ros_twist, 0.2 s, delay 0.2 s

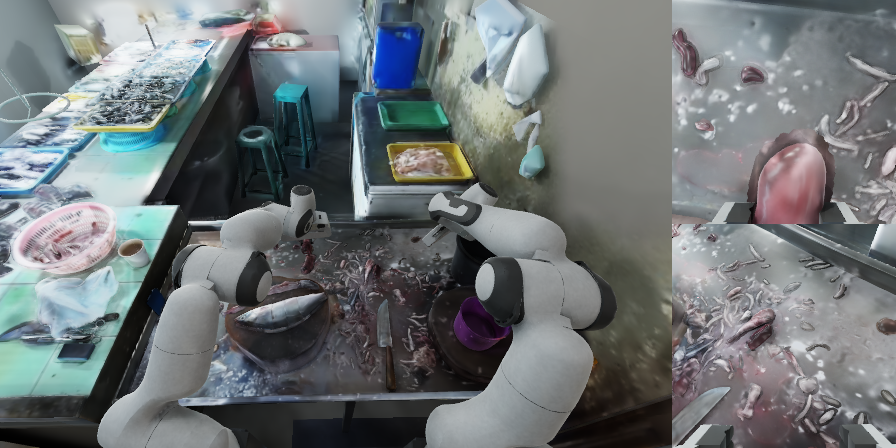R 652 -351 270, 8 34 -94, 69 -70 -20, 52. L 701 131 167, 2 1 -100, 19 -98 -1, 30. Camera -86 -12 1129, 68 2 -73, 4 -100 1

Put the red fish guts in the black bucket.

right_twist: {linear: {x: -0.023, y: 0.102, z: -0.012}, angular: {x: 0.01, y: -0.09, z: 0.03}}
right_gripper: {position: 0.055}
left_twist: {linear: {x: -0.012, y: -0.016, z: 0.003}, angular: {x: 0.01, y: 0.01, z: 0.29}}
left_gripper: {position: 0.029}
